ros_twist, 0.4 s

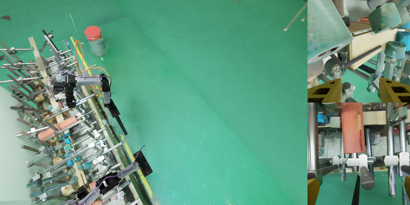R 279 -358 1197, 47 1 -88, 0 -100 -2, 93. L 465 241 957, 2 -77 -64, 3 -64 77, 37. Camera 8 502 2270, -25 -41 -88, -85 53 0

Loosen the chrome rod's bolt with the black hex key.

right_twist: {linear: {x: 0.000, y: 0.000, z: 0.000}, angular: {x: 0.00, y: 0.00, z: 0.00}}
right_gripper: {position: 0.093}
left_twist: {linear: {x: -0.002, y: -0.004, z: -0.004}, angular: {x: -0.03, y: 0.09, z: 0.06}}
left_gripper: {position: 0.036}
